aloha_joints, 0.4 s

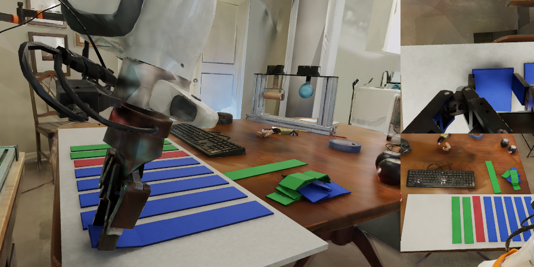R joints -15 16 -31 -144 -7 145 -40, 243 -320 42, -31 3 -95, 1 100 3, 49. Camera 199 -654 249, 46 86 -22, 89 -46 5
[-0.271, 0.279, -0.541, -2.511, -0.114, 2.526, -0.702, 0.56]

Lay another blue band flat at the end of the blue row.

[-0.271, 0.279, -0.541, -2.511, -0.114, 2.526, -0.702, 0.73]
